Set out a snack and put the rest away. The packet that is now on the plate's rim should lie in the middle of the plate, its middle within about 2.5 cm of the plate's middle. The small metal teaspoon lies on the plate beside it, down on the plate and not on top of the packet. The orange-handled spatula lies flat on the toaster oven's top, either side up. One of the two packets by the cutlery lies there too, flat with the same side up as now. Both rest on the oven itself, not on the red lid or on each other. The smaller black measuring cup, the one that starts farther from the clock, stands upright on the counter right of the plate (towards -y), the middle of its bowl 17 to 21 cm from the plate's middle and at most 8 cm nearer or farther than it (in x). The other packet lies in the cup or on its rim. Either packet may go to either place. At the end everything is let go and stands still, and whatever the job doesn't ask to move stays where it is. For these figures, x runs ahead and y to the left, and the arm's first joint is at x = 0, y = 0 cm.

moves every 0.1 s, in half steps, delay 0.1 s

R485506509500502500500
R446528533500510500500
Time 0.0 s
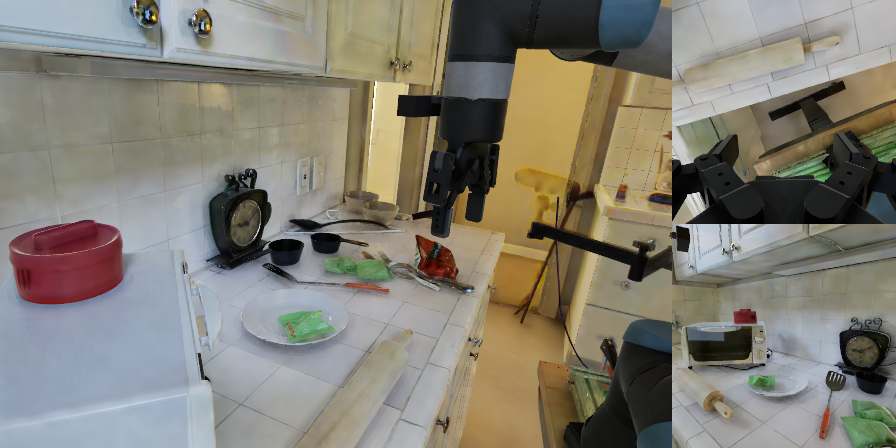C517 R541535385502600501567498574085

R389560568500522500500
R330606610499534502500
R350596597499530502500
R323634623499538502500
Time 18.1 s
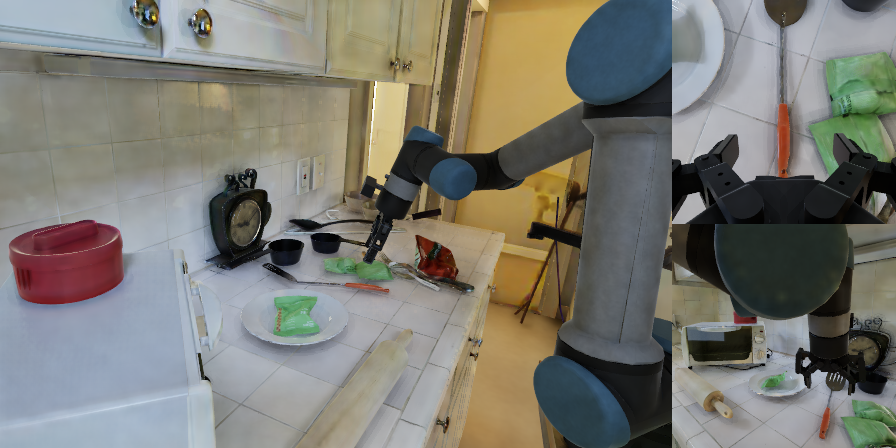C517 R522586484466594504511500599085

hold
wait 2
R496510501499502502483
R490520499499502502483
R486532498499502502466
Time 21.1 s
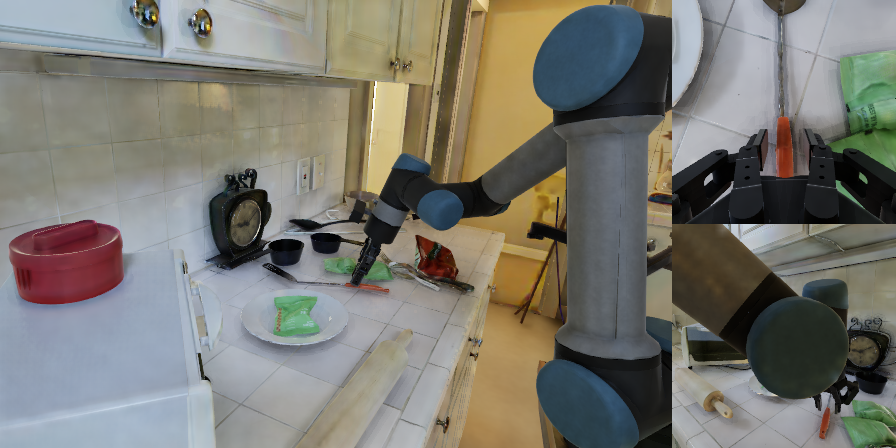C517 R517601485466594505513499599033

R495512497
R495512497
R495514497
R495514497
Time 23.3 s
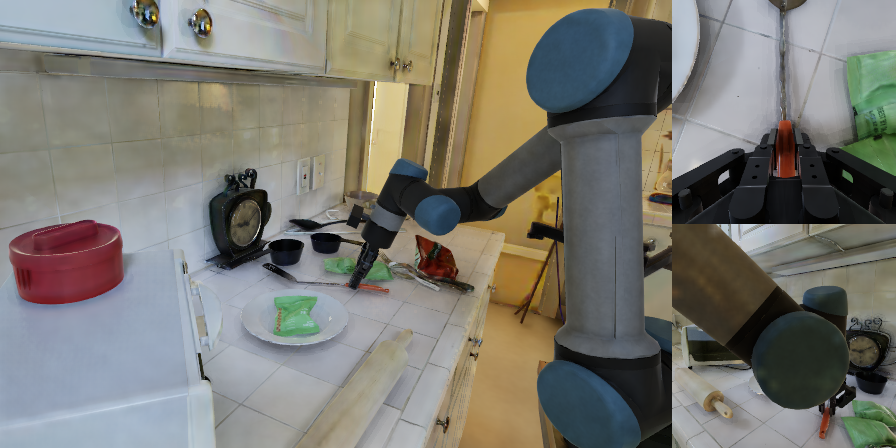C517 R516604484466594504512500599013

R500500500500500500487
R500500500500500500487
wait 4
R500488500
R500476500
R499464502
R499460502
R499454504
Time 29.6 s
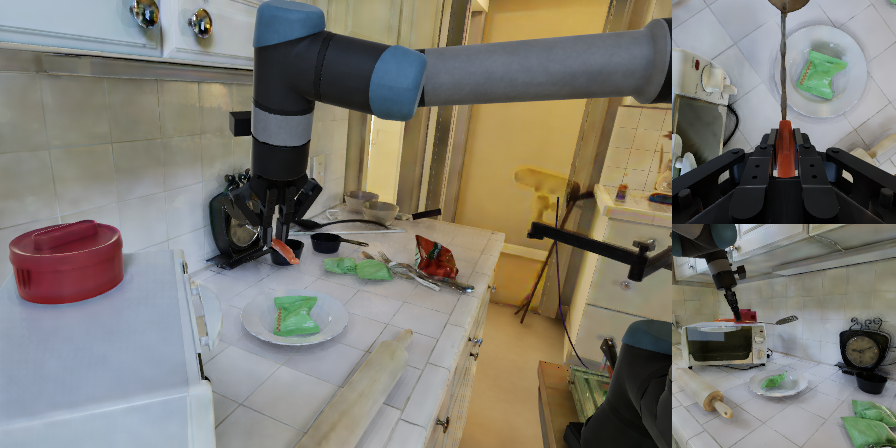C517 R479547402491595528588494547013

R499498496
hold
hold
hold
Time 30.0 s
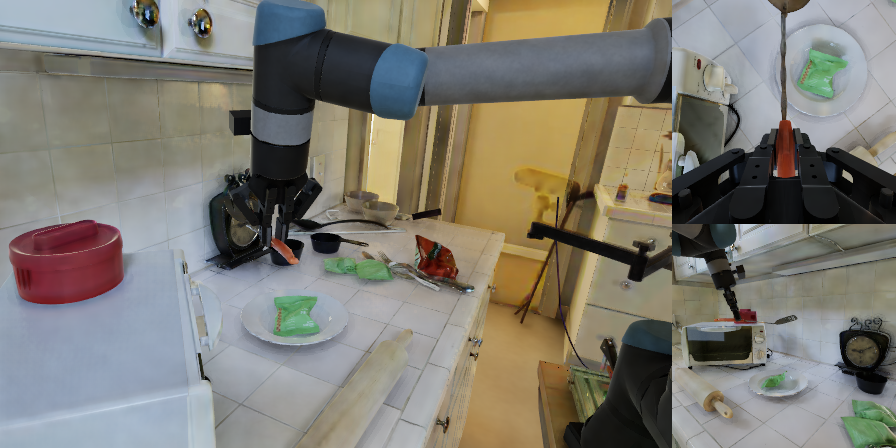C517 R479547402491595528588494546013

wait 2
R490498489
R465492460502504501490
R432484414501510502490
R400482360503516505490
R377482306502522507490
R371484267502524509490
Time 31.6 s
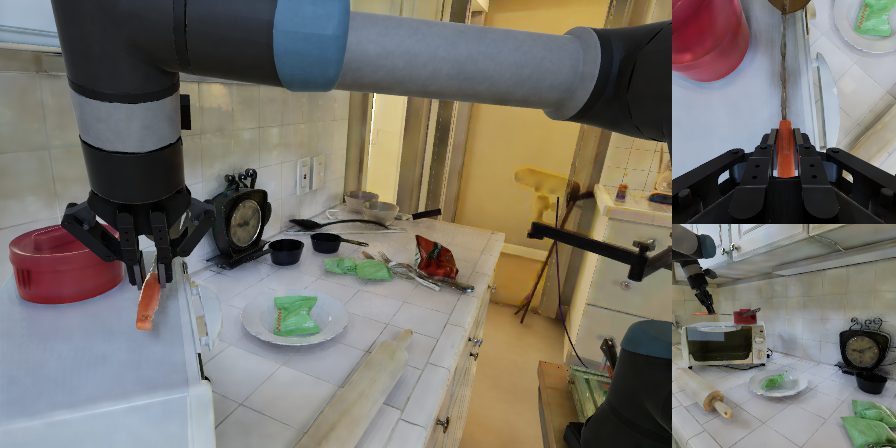C517 R454542353489594532595500531013

R496510493
R497510497
R498508499
R498506501
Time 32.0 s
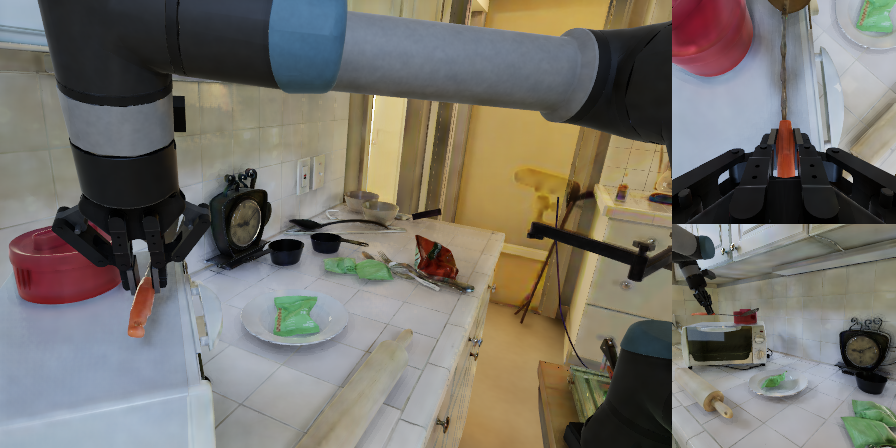C517 R453543352489594533595500531013

hold
hold
hold
hold
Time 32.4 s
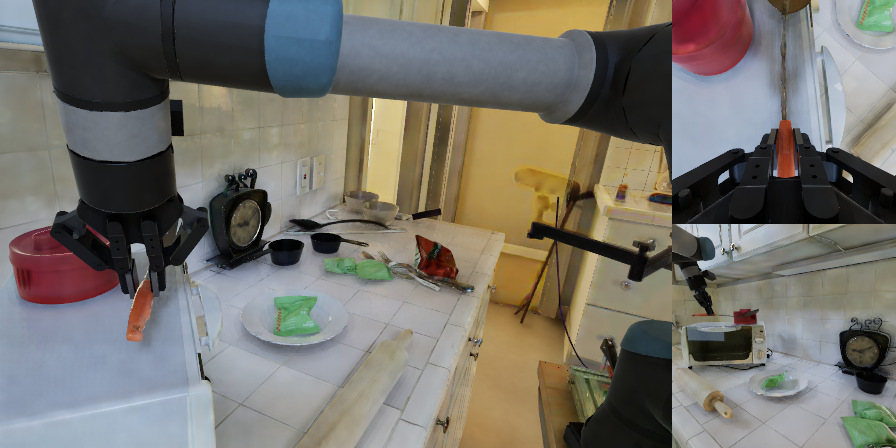C517 R453543352489594533595500531013

hold
R499510502
R499522502
R498534501
R499538502
R500538500
R500538500
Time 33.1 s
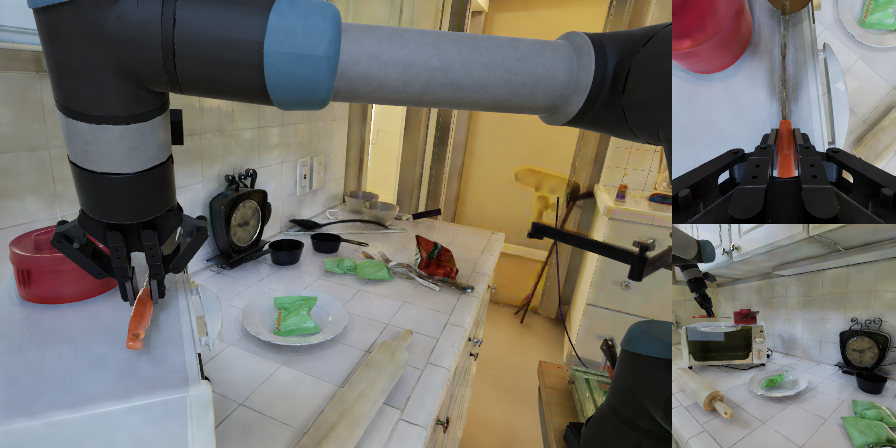C517 R453546352489594533595500531013

R500536500
R500534500
R502530501
R502528501
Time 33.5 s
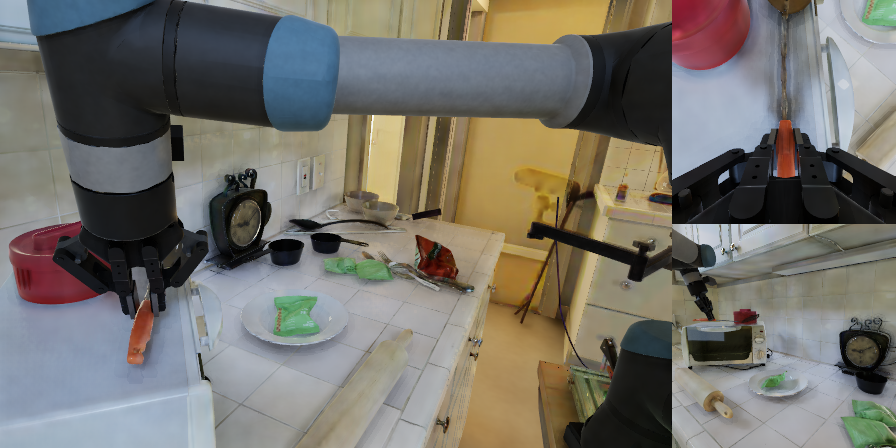C517 R453550352489594533595500531013

R502524501
R502520501
R502516501
R502512501
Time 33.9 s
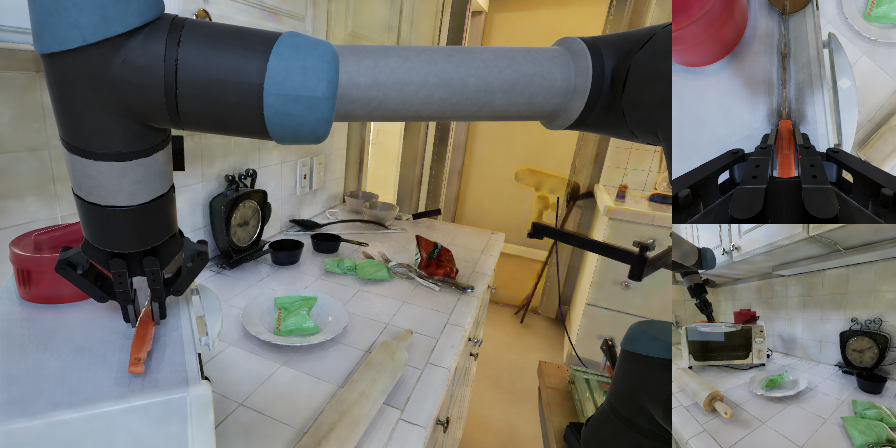C517 R453552352489594533595500531013

R502510501501500498525
R502508501501500498525
R502506501501500498525
R502506501500500500525
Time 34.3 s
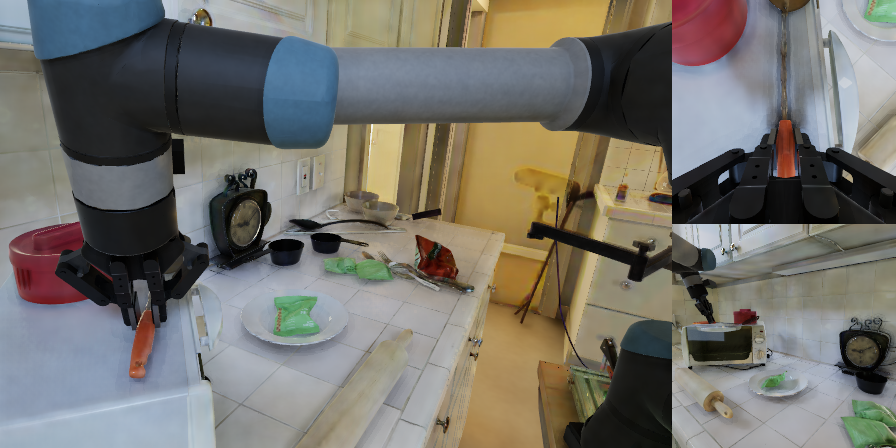C517 R453553352489594533595500531021

R500504500500500500518
hold
hold
hold
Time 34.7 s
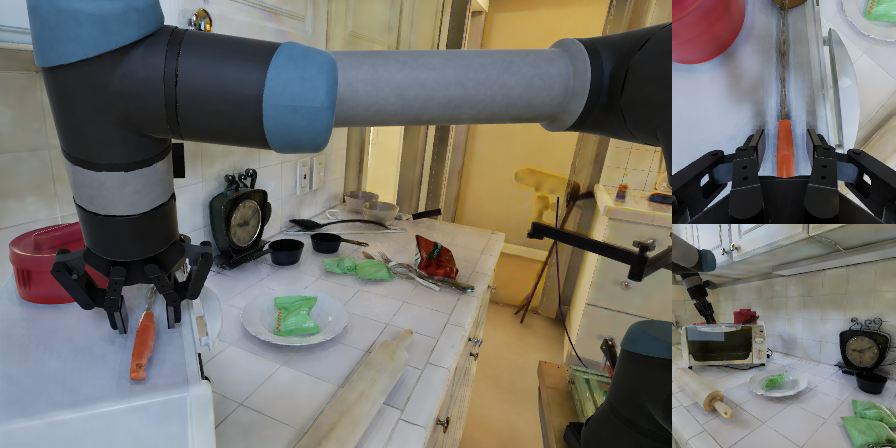C517 R453553352489594533595500531038

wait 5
R504486501
R506474502
R509468504
R511458505
R513452506
R513448506
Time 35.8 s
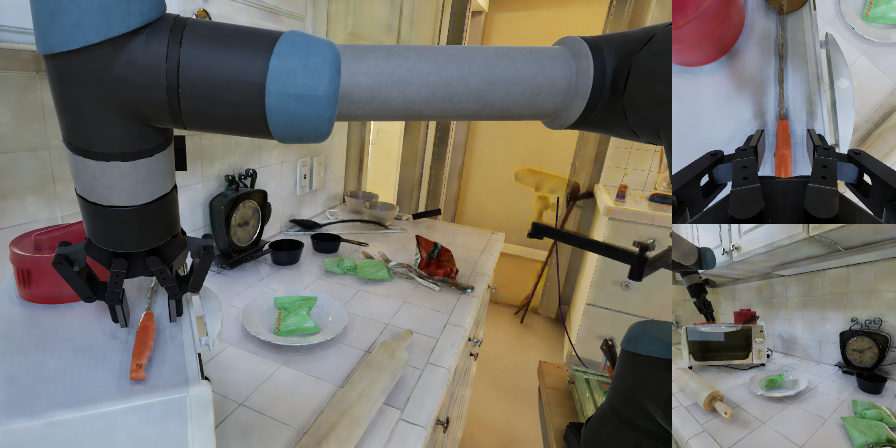C517 R454550352490594533595500531038

R515446506
R515444506500500500509
R515444506500500500509
R513452506500500500509
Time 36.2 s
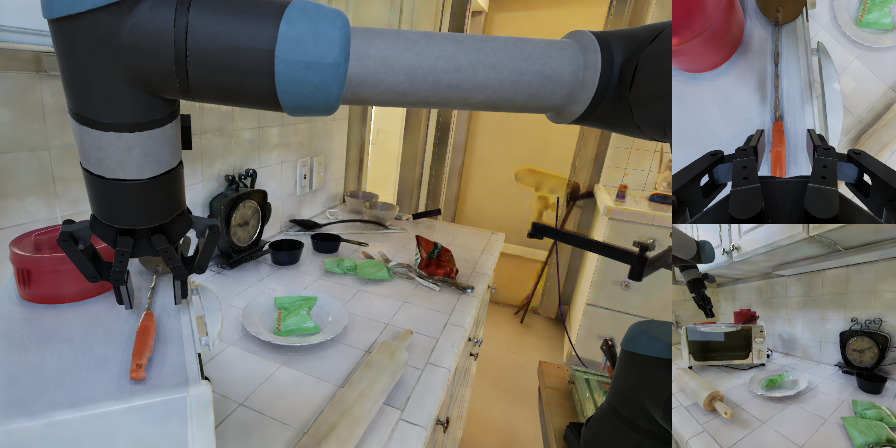C517 R455545353490594533595499531038

R509464504500500500509
R505474503
R503482503
R503486503
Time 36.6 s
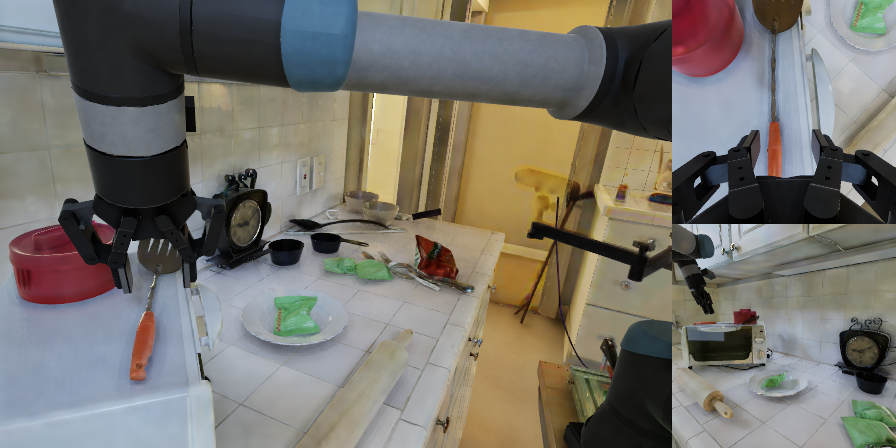C517 R456542353490594533595499531047

R504488501
R502490501
R502492501
R500496500
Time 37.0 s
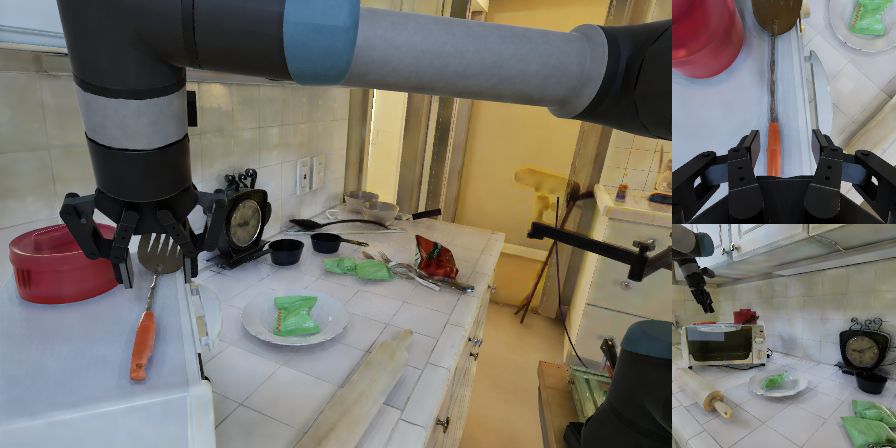C517 R456541353490594533595499531047

hold
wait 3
R504506509
R519516536500496492500
R542530575499492481500
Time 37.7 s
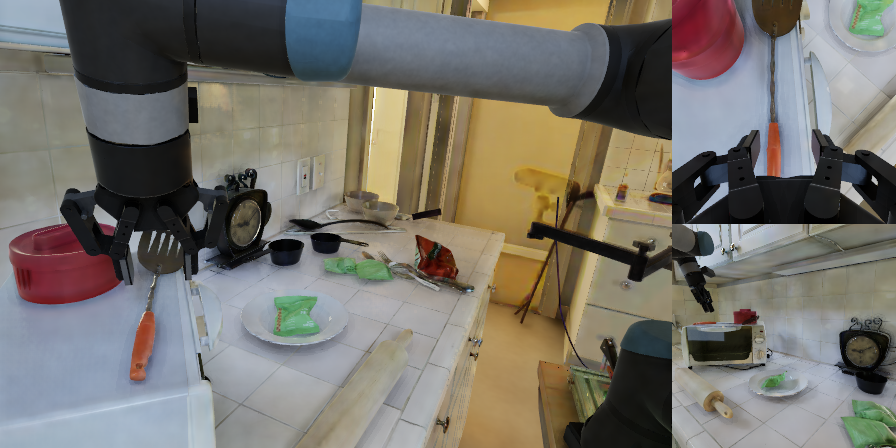C517 R456540354490594533595499531047

R574548621498486468500
R611564660495480455500
R649580688490476444500
R628566652489480454500
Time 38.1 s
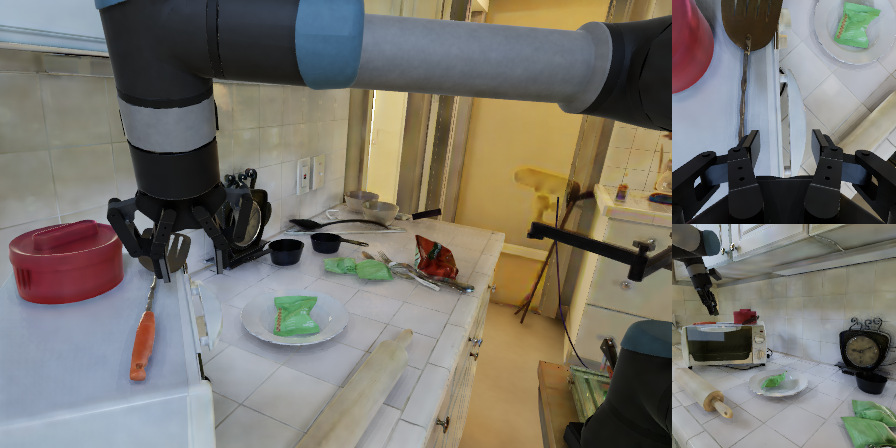C517 R465546369501595532592487537047

R653574656485478448500
R678580655477476446500
R648566622480480458500
R676574623473478454500
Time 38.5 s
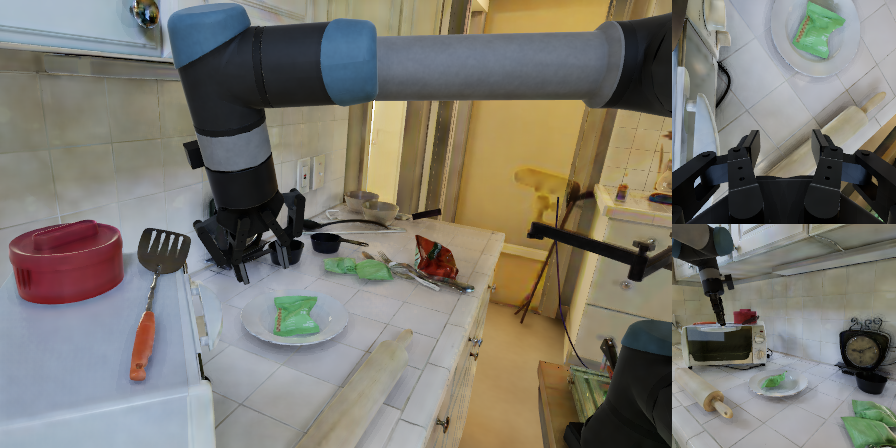C517 R484554388518595526584471547047

R694578613467476452500
R716582605459476450500
R674566577467482462500
R674564562464482466500
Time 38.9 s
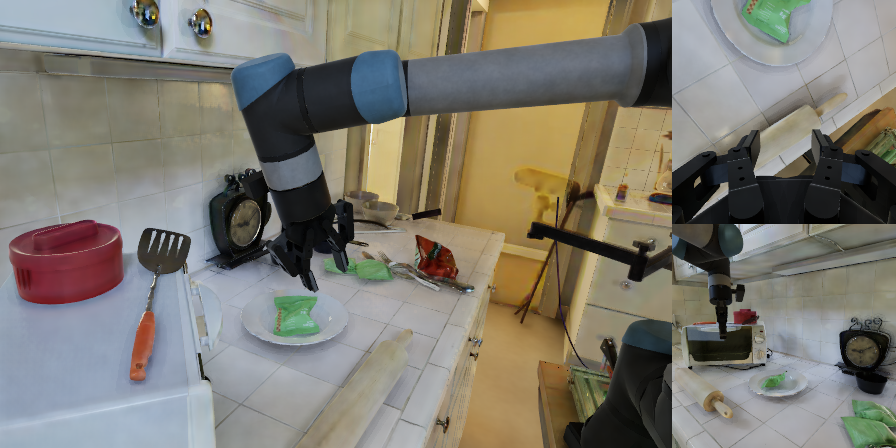C517 R506562402534593517572463558047

R660558544464484470500
R647552532465486474500
R621542521470490480500
R584530512479494486500
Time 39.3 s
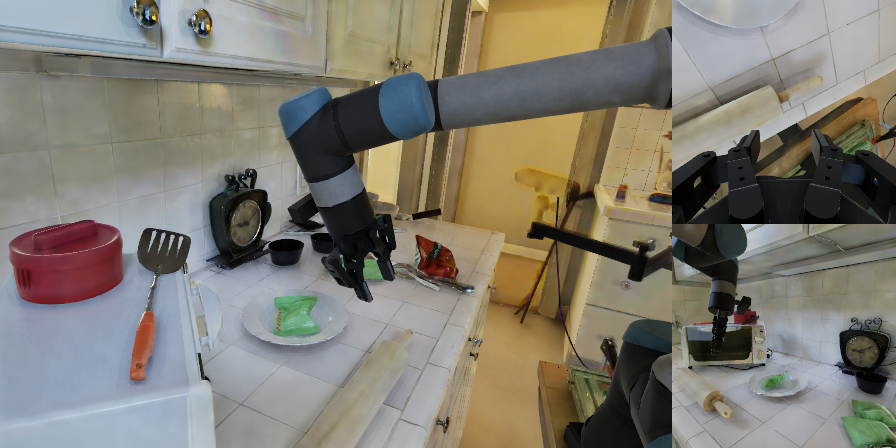C517 R524568408544590506564464568047

R550520505488496491500
R529512501493498494500
R515508500
R509506498
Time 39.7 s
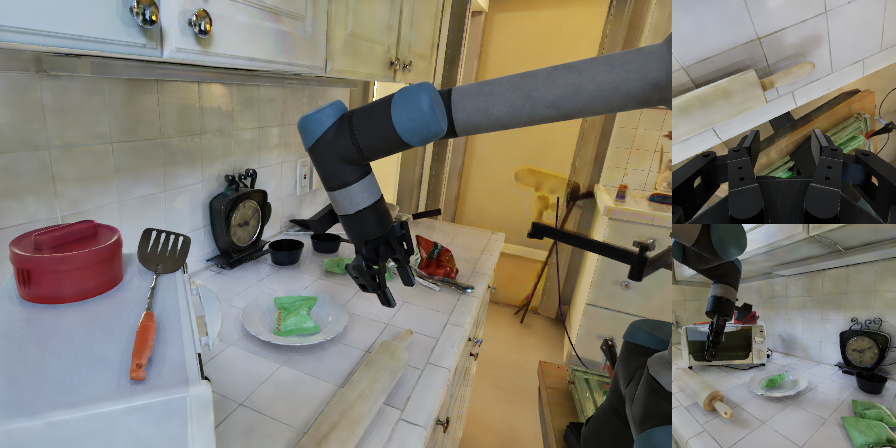C517 R529570409546589503562465570047

R507506498
R505506497
R504504499
hold
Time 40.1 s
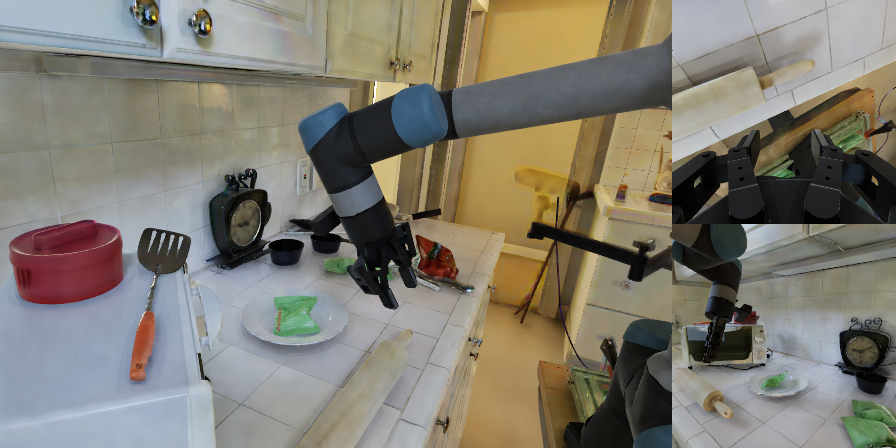C517 R530571408547588502562465571047

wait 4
R492500506499500502500
R479502523495498505500
R458504551491496510500
R432508585485492517500
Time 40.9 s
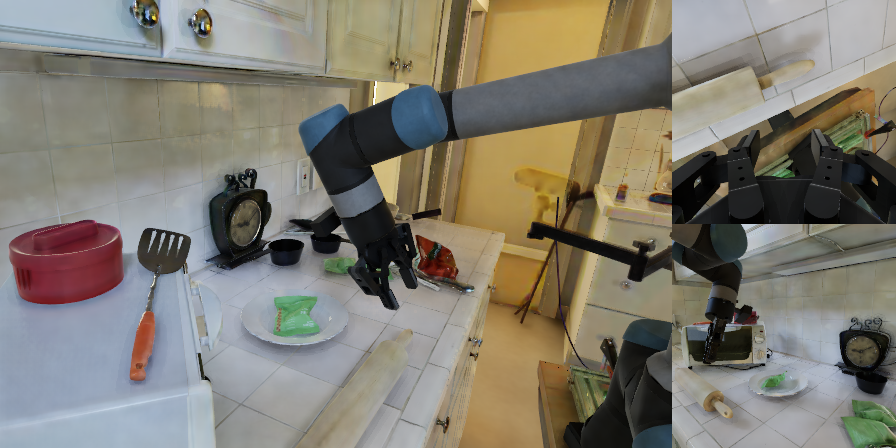C517 R529571410547588501561466571047

R409512627479490523500
R393516670477486531500
R383520715475482539500
R407516680481484532500
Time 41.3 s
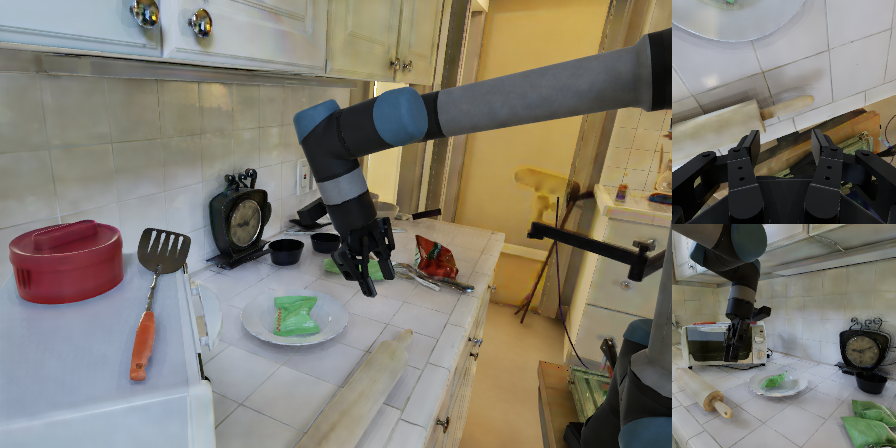C517 R519573425538593496561479577047

R409518712484482537500
R417522743487478542500
R437518700491482533500
R445522740494478538500
